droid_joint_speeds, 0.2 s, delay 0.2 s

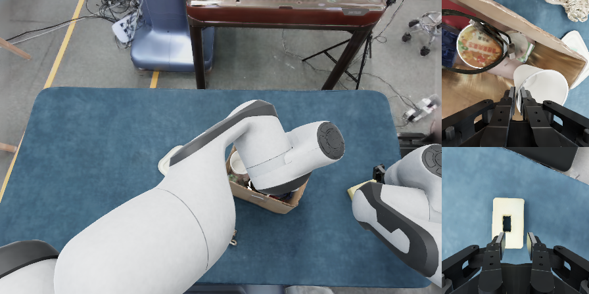R joints -13 4 -18 -143 -24 155 12, 427 -531 134, 5 -26 -96, -93 -37 5, 31. L joints -35 26 -10 -102 28 121 72, 501 -146 163, 20 28 -94, -6 96 27, 7. Camera 252 -42 870, 39 -1 -92, 2 -100 1

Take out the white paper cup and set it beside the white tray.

[0.00, 0.00, 0.00, 0.00, 0.00, 0.00, 0.00, 0.64, 0.05, -0.12, -0.07, 0.32, -0.22, -0.48, 0.29, 0.92]
